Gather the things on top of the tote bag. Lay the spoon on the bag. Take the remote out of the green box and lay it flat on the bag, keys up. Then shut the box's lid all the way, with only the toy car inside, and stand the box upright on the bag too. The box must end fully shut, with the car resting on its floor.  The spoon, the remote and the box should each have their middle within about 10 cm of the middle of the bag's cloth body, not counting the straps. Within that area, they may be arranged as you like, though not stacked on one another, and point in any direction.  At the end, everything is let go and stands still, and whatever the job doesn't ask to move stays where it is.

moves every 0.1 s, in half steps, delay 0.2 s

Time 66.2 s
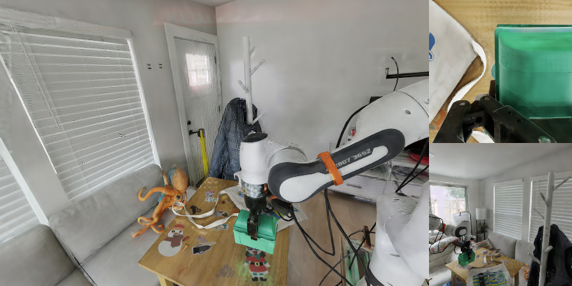C521 R525629366501600500464501407078e635529331

R522474605506456501490
R523480608506456499490
R523484608506456499490
R521488609507456497490
R518490611507456497490
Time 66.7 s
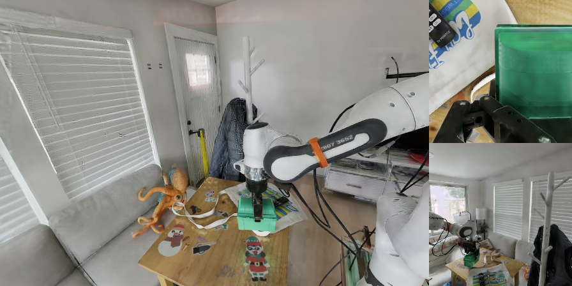C521 R529626382499600499490499401078e636529334

R516494612507454497490
R514494614507454497490
R513496616507456497490
R511494617507456497490
R511496617507456497490
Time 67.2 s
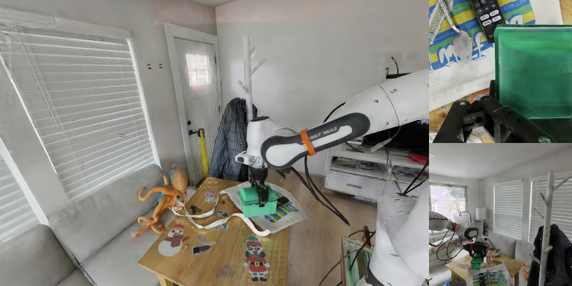C521 R534626399499600499518499402078e634529338

R510496619509456498490
R510496619509460498490
R512496621509466498490
R512496621509478498490
R511496623507488497490
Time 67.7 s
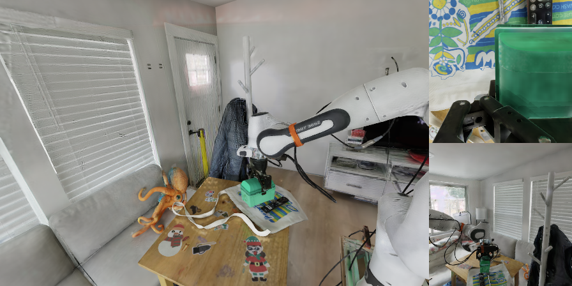C521 R539626417498600498543499410078e629528343

R510508619507494497490
R507520614507498497490
R499520586507498497490
R495532569507498497490
R490538555
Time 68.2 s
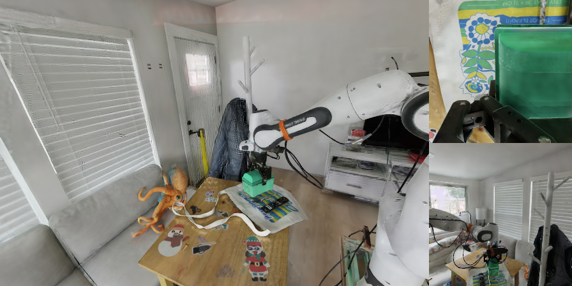C521 R543627433499600499547500412078e624529349

R491542549
R492534543
R491530539
R491524533
R490520528
